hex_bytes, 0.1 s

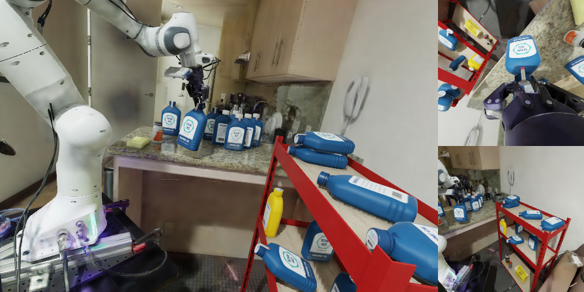R -68 101 955, 28 92 26, -68 0 73, 37. Camera 342, 4 27 96, 99 -15 0

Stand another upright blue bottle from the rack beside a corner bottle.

7B988081A7D57E97AEFF0
